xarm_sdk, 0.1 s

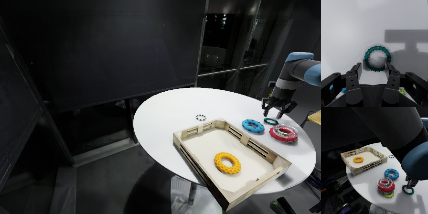R 494 -229 52, 0 -1 -100, -82 -57 0, 45. Camera 292 558 430, 76 -43 -49, -50 -87 -2
arm.set_servo_cartesian([493.5, -228.6, 51.5, 179.7, -0.3, -55.0])
arm.set_gripper_position(449)

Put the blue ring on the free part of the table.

arm.set_servo_cartesian([495.3, -224.3, 51.7, 179.7, -0.2, -54.9])
arm.set_gripper_position(451)
